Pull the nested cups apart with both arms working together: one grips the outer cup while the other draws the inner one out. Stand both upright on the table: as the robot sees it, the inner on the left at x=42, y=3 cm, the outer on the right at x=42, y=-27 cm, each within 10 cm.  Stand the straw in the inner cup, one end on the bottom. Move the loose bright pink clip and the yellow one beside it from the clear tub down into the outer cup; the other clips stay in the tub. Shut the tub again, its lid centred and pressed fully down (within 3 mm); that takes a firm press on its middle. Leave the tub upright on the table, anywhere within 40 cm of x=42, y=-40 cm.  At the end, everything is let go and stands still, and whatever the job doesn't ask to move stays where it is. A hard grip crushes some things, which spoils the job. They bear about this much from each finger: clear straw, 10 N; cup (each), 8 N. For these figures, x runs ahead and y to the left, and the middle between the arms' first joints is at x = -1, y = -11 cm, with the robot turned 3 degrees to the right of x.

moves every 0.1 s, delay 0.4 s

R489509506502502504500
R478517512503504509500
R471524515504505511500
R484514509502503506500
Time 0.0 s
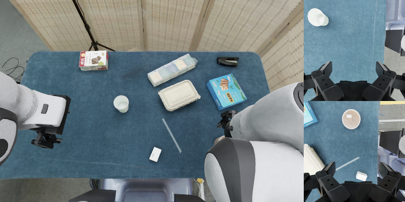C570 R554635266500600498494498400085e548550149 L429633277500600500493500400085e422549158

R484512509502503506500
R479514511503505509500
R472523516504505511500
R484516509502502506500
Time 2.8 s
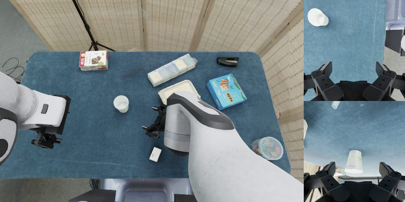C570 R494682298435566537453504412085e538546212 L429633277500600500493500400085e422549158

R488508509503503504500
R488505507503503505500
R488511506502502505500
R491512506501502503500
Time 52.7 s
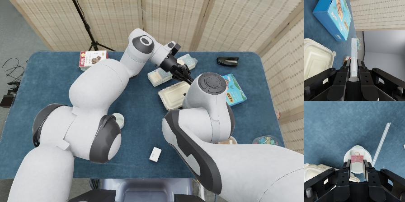C570 R536677296500600500427500432022e547543203 L546670335579529445524404483012e453607268

hold
hold
hold
hold
R500508501
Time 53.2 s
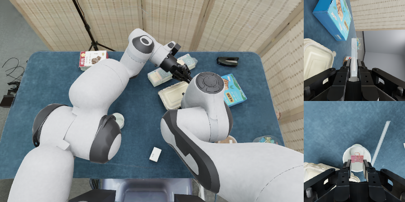C570 R535677296500600500427500432022e547543204 L546670335579529445524404483012e453607268

R500516501
R500520501
R500517501
R500512501
R499512501
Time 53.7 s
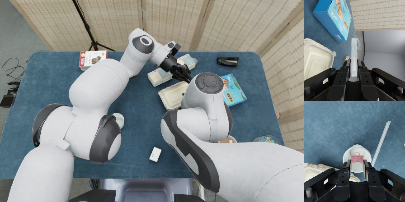C570 R535679296500600500426500432022e547543205 L546670335579529445524404483012e453607268

R500508501501500500514
R500503501
hold
R499499500500500500495
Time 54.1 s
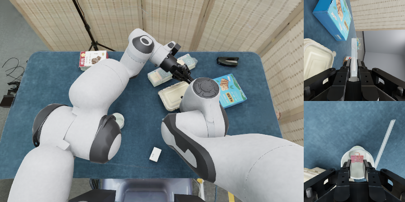C570 R535686296500600500426500432022e548545211 L546670335579529445524404483012e453607268

R499499500500500500488
R499499500500500500491
hold
hold
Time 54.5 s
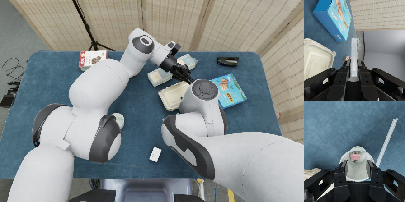C570 R535687297500600500426500432035e548545212 L546670335579529445524404483012e453607268

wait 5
R500492500
R500484500
R507476497500502500508
R513476495500503500508
R526487491500505499506
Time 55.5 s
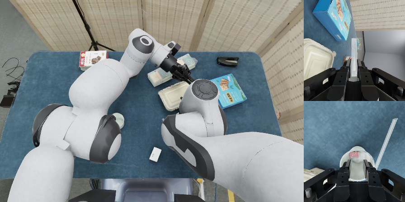C570 R535687296500600500426500432024e548545212 L546670335579529445524404483012e453607268

R533498489500507498500
R529504490501506498500
R527502491502507498500
R529499490501509498500
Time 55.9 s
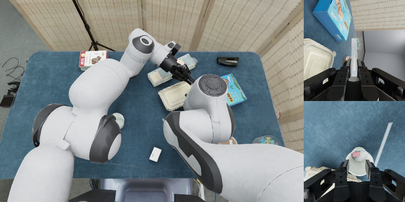C570 R539678295501600501424501435033e547543203 L546670335579529445524404483012e453607268

R536500488501509497500
R536500489501508497500
R525501491501505498500
R525501491501505498500
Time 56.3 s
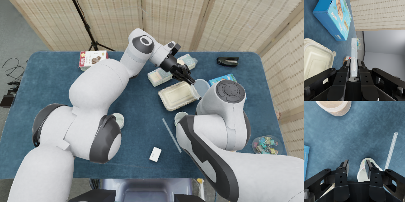C570 R551678291503600501417503444033e548542199 L546670335579529445524404483012e453607268

R530500491501506498500
R534501489501506498500
R533500489501506498500
R532501490501506498500
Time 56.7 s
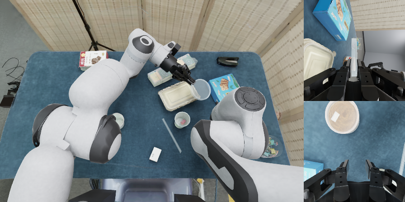C570 R564678287506600501411506454033e550542196 L546670335579529445524404483012e453607268

R535500489501506498500
R523500493501503499500
R522501492501503499500
R526501491501506498500
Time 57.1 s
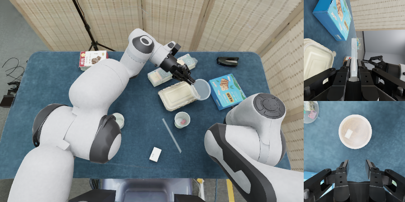C570 R577678282509600501408509463033e551541194 L546670335579529445524404483012e453607268

R533501489501506498500
R532501490501506498500
R529501491501507498500
R529501491500506498500
